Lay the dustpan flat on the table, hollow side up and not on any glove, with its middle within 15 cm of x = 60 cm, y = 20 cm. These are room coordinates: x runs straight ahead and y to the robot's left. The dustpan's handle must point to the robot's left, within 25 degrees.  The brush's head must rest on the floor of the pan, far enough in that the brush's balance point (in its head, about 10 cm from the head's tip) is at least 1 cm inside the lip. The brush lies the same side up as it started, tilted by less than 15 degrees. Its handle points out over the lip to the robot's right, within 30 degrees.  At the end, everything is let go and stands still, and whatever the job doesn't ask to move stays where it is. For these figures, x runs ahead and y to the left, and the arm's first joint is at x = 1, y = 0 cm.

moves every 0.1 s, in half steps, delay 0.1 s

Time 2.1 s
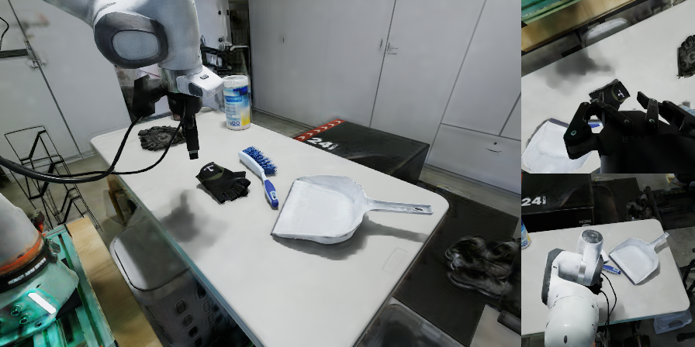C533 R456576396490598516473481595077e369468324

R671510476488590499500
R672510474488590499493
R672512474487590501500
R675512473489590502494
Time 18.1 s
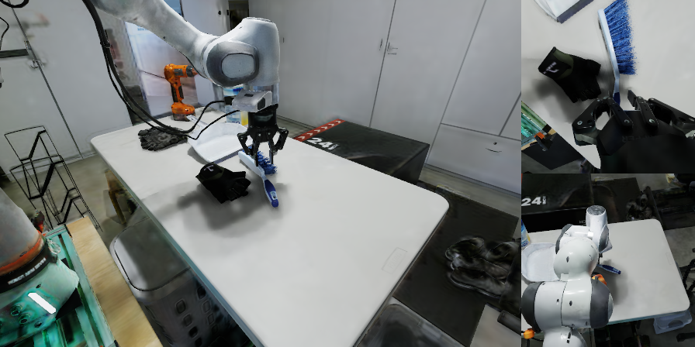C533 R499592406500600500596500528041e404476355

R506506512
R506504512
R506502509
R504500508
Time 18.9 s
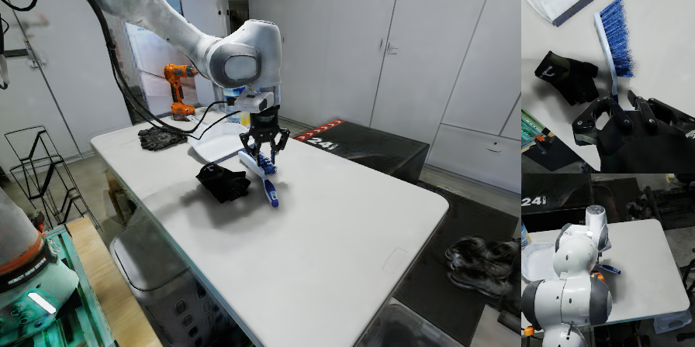C533 R500593408500600500596500527041e405477356

R497498498
R497498498
R497498498
R497498498
R497498498
R497498498
R495520494
R494540491500498500500
R494564491
R497580493
R501576496
R502566497
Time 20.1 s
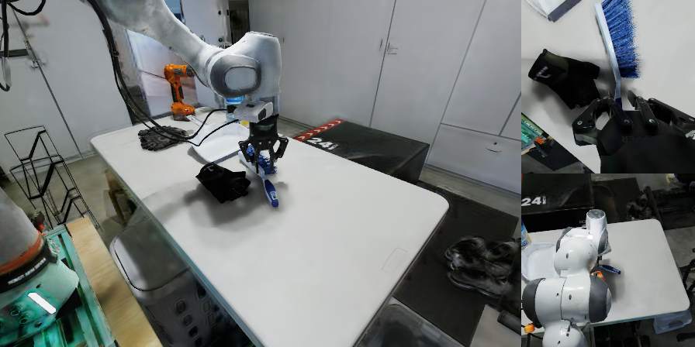C533 R499602407498600499597502526041e407479358

R503544500502494497460
R503526500502494497460
R503512500502494497463
R503506500502494497472
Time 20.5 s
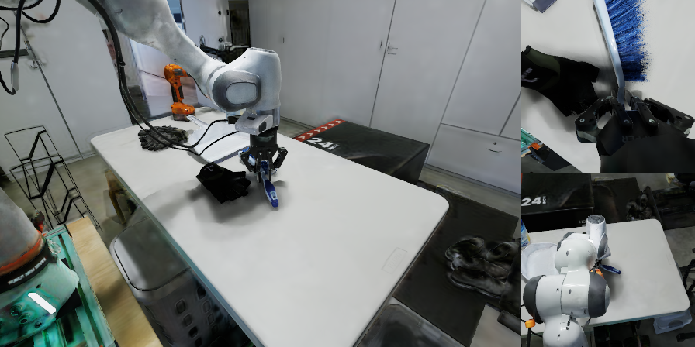C533 R499607407498600499597502526024e409481360

R504506498502494497481
R504506498502494497486
R503506500502496497486
R501504498502498497486
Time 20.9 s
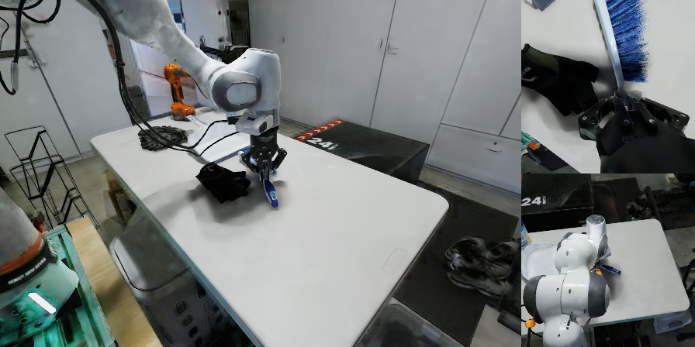C533 R499607407499600499596501528015e409481360

R500488497
R497470498
R494438501
R492406504
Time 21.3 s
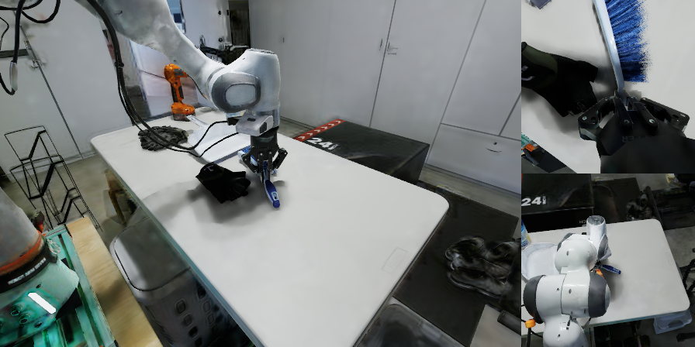C533 R500606408500600500596500528015e408480360

R486390510
R484386513
R484416509
R489446502493502503490
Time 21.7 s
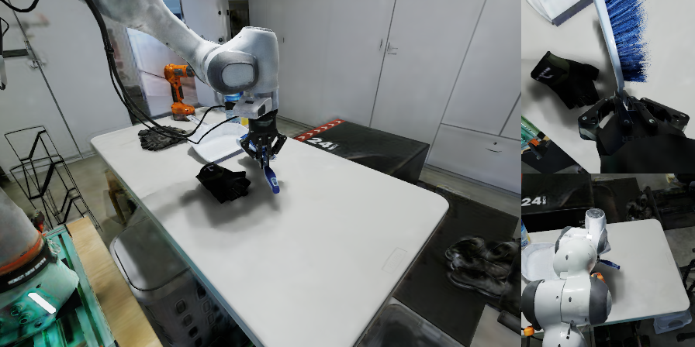C533 R499594410501600503596498529015e405477356

R492472497493504503490
R496486495493504503490
R497488493492504501490
R499488494492504501490
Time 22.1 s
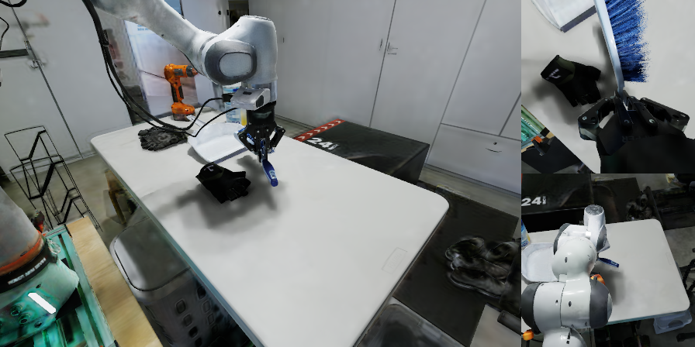C533 R498591410500600503596499530015e403476355

R500486497494504501490
R502488501
R503492500
R502496497
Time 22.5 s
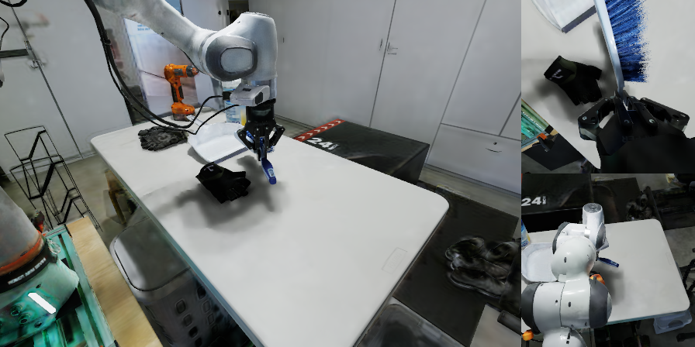C533 R498589410500600501596500528015e403476355

R501500496
hold
hold
hold
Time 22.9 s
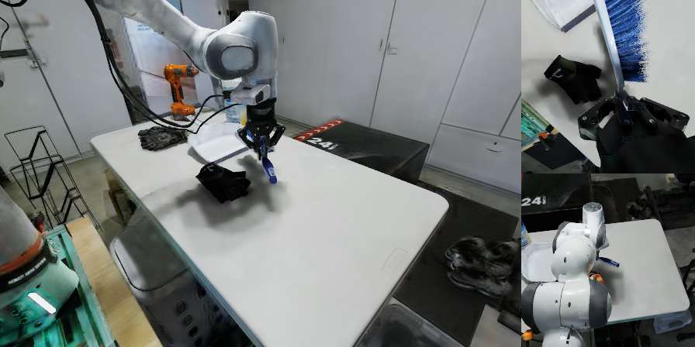C533 R498589410500600500596500528015e403476355

hold
R490496518498494499490
R480490535498488499490
R462482568497478498490
R451476595495472497490
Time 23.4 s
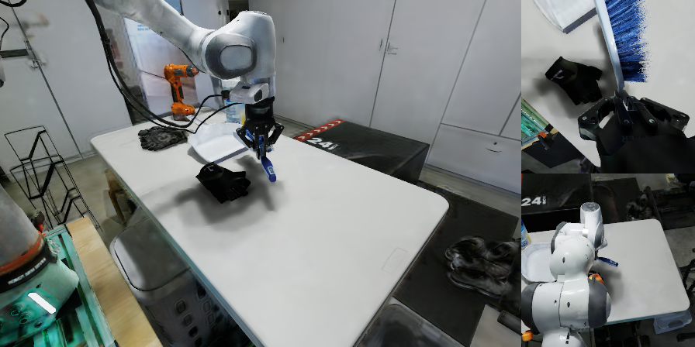C533 R496589412500600499595500531015e402476356

R438476620495464497490
R430480634493462495490
R435498631493462495490
R443518624493464495490
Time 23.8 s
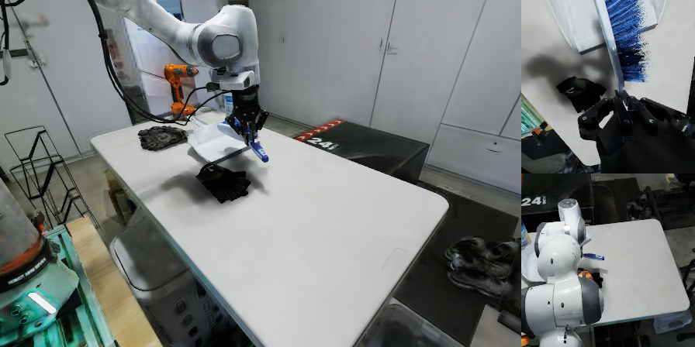C533 R486585429503600497588499547015e399476359

R463552594492470497490
R481576569494476498490
R499586540497484498490
R510586527500490497490
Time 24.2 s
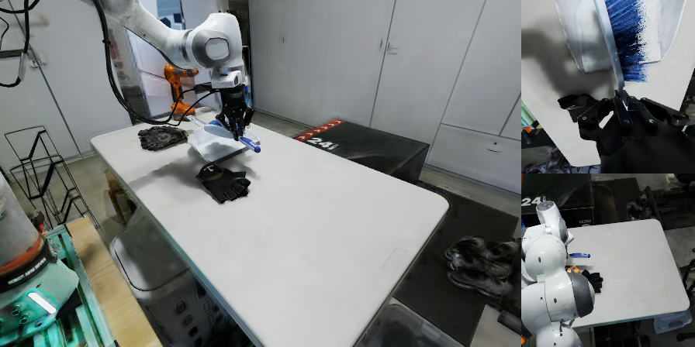C533 R477590443505600493580500560015e399479365

R515570518501494498490
R512556514503494500490
R511536512504496498490
R511522512506496499490
